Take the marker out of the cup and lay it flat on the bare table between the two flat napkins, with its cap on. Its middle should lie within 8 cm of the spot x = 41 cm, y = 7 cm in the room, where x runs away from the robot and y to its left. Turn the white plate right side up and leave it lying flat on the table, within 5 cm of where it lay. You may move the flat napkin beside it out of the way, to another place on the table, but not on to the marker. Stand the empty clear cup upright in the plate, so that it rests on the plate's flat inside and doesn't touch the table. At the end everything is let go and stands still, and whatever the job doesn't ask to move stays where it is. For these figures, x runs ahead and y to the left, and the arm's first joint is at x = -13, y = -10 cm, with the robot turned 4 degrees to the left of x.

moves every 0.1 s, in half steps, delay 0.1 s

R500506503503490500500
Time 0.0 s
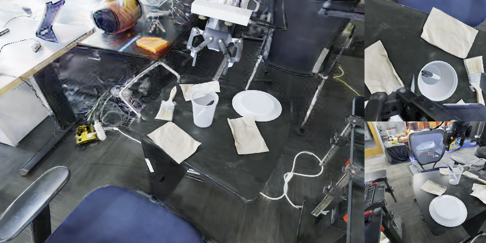C545 R517596396482595475407491535088e616474356

R500512503504482499500
R500524508509468497488
R499530510510456496488
R494534514510450496482
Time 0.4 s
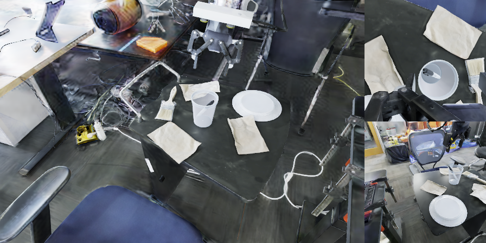C545 R518598397484596476404491527081e615475356

R491536514509446494492
R493536516509446494485
R491536517506444494492
R491534517506444494486
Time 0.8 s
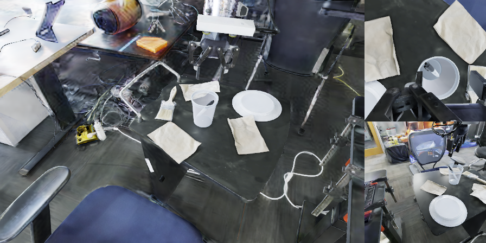C545 R518603398492597479400492501063e612478358

R491534517504444493492
R493534518503444492486
R493534518501444493492
R491530520501446493486
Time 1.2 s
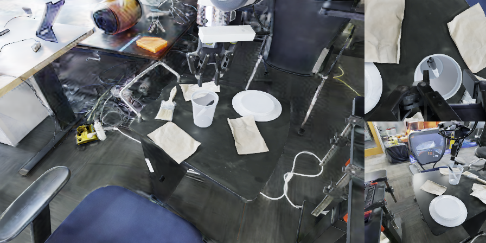C545 R518608399500598481404495474047e608483360

R493528518499452493492
R493522518499460493494
R493514516499472496500
R493512516499474496492
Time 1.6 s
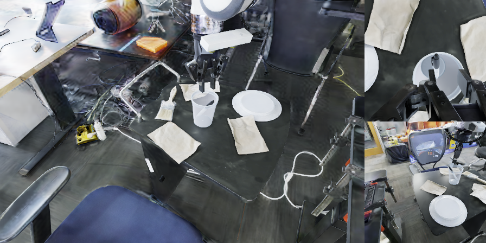C545 R518613400507598483411498454036e605487361

R496510513497474494492
R497512514497470494494
R497512514496472496500
R496508513496480496500
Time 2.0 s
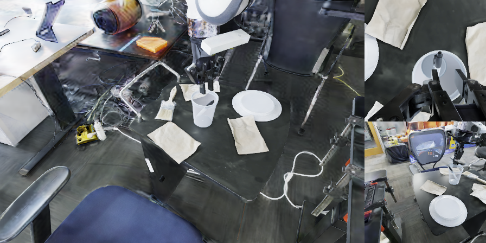C545 R517615400511598484418500443028e603490362

R496504513497488497500
R497500511497492497500
R497496508499494499500
R497496508
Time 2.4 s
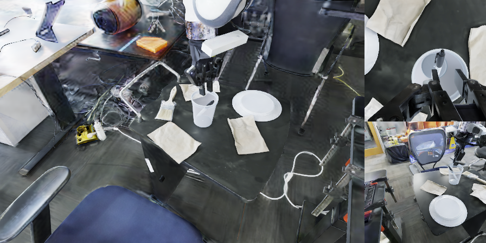C545 R517617401512598484421500439028e602492363

R499494507
R499496507
R500498506
hold
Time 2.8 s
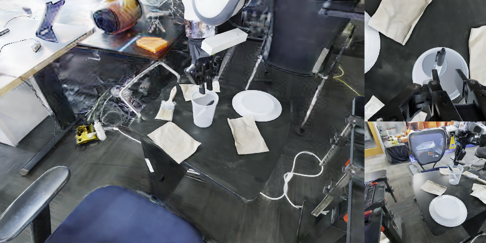C545 R517616402513598484422500437028e602492363

hold
hold
hold
hold
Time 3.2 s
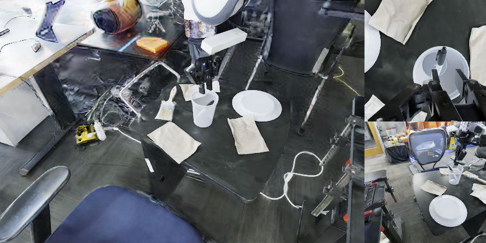C545 R517616402513598484422500437028e602492364

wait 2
R501514499500504500500
R504528496500508500500
R507546493500508500500
R506556492500508500500
R503558492501508501500
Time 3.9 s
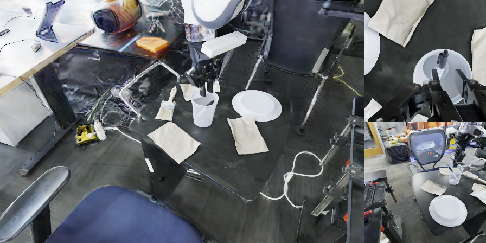C545 R518619401515597483422501437028e601494364

R500542494503508503500
R497534494501508504500
R496526493501508504500
R496524493501506504500
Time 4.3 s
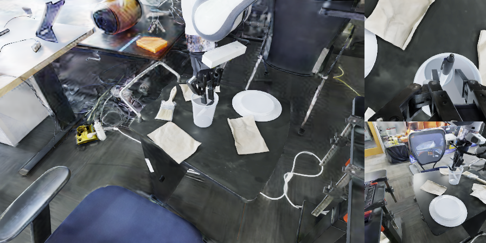C545 R519626401515597482422501438028e600497365

R496524493501506504500
R496522493501506504500
R496522493503506506500
R496522493503506506500
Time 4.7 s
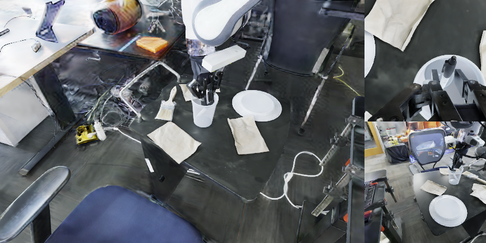C545 R519628400515597482422501438028e599498365

R496520493501506504500
R499516493501506504500
R497510494501506504500
R496506496501506504500
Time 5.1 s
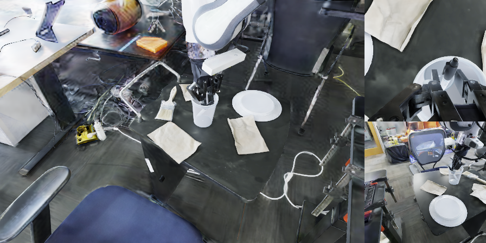C545 R519631400515597482422501438028e598499366

R496504496501506504500
R496504496501506504472
R497504494501506504472
R500504494501504501475
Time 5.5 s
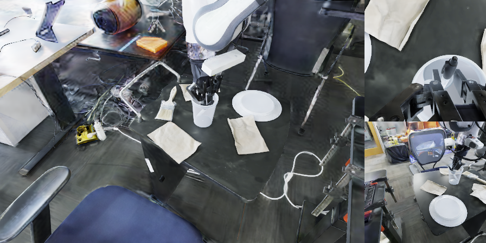C545 R519631400514598483421500439020e598499366

R503500494501502501485
R503500494500502500489
R503500494500500500489
R503500497500500500489
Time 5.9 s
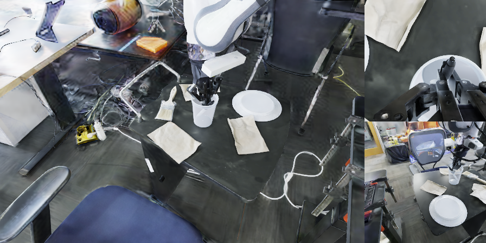C545 R519631400513598483420500440012e599499366

R503500497
hold
hold
hold
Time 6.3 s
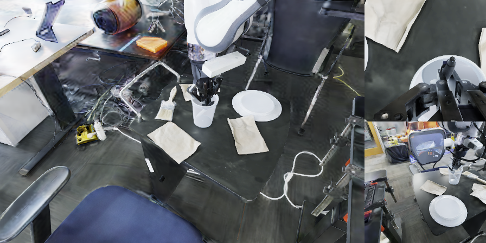C545 R519631399512598483420499440012e599498365

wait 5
R507480499
R511460494
R520424483507504499490
R526390472514508500490
R530364456527516502490
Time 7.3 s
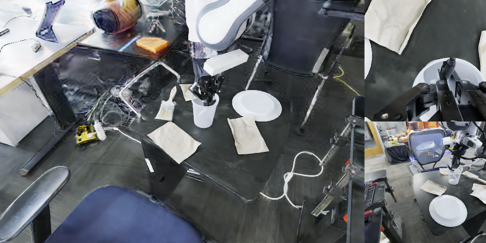C545 R520628399513598484419500441012e600494363

R534352446537520500490
R537366435544524502490
R537384430547526505490
R537412424547526507490
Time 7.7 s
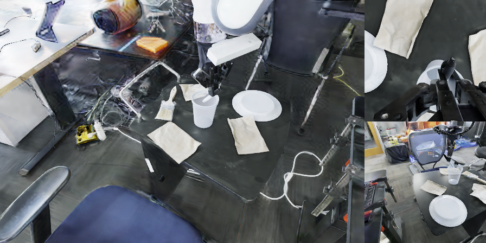C545 R522609391512599499413509451012e608480352

R536434422545526509490
R534452421545526512490
R530464420544526513490
R523486424544526516490
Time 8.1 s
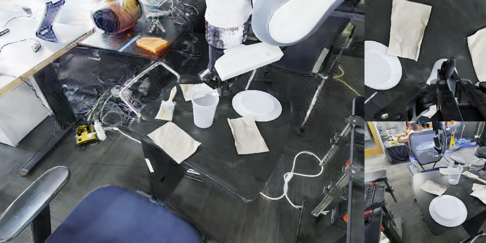C545 R527600378510597520407516467012e616470339

R516504431544524519490
R505534451539522517490
R493560467534518517490
R483570483528514514490
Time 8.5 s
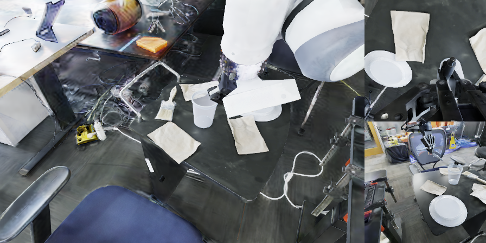C545 R531602366508592539403515482012e618468331

R473584496527512513490
R467592501525510511490
R459596501527510513490
R453598501525508514490
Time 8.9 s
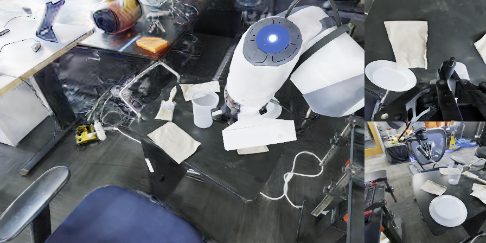C545 R533614363507587549401512492012e611473326

R449600500525506514490
R448602498525506514490
R448600498524506513490
R448592498523504511490
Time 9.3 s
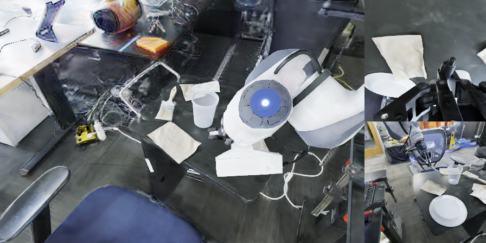C545 R532628362506582557400507500012e602483319

R449582500520502511490
R450568501518500510490
R453550504514498509490
R458542505510496507490
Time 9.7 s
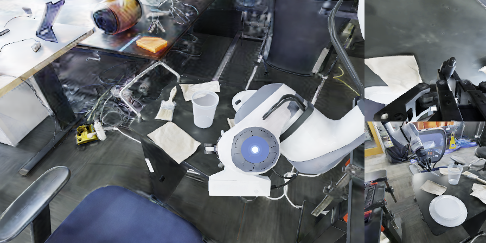C545 R530639361505577563400503504012e595493313

R463534505507496504490
R466530505506494503490
R467528504504494504490
R467528501504494504490
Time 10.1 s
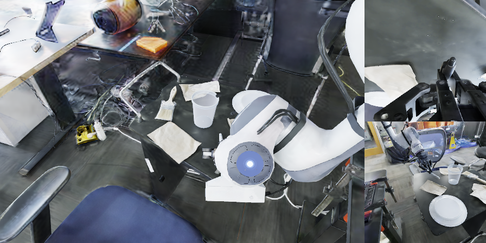C545 R529643361505576565400502505012e593498311

R469530500504494504490
R470530498503494503490
R470526498503494503490
R472520500503494503490
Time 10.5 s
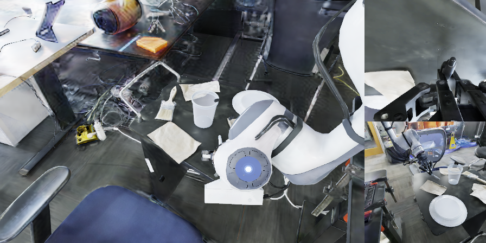C545 R529646361504575566400502505012e592500311

R472516500503494503490
R472512500503494503490
R473510498503494503490
R473510498503494503490
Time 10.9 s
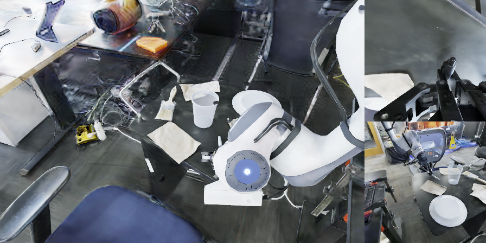C545 R528647361504575566400501505012e591501310

R476510498
R484508498
R493506499
R499502499
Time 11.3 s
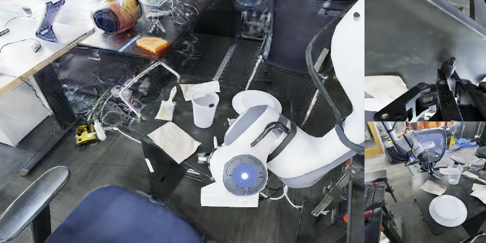C545 R525648361502574567400500503012e591503310

R501500499
hold
hold
hold
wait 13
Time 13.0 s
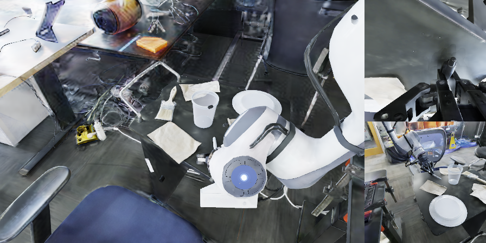C545 R525648361502574567400500502012e590504310

hold
hold
hold
hold
